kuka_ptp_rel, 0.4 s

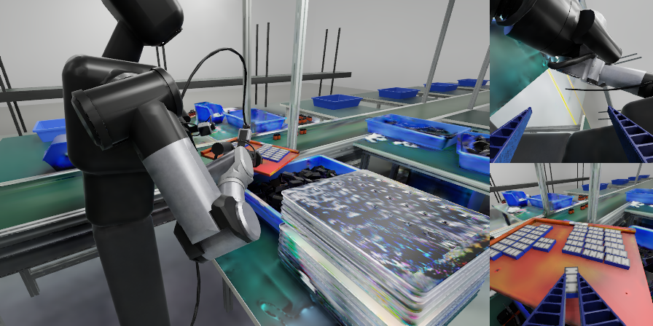R joints -25 -32 46 -119 -1 33 -57, 427 64 188, 70 68 -22, 69 -72 -1, 17. L joints -11 76 -35 -142 123 28 95, 173 -1 256, 1 -96 -27, -35 -25 90, 103. Camera -85 -690 556, 50 77 -40, 84 -54 0

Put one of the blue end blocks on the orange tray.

R: PTP_REL {A1 -1.89, A2 2.62, A3 0.49, A4 4.79, A5 0.34, A6 -1.48, A7 -0.15}
R: GRIP(2.4)
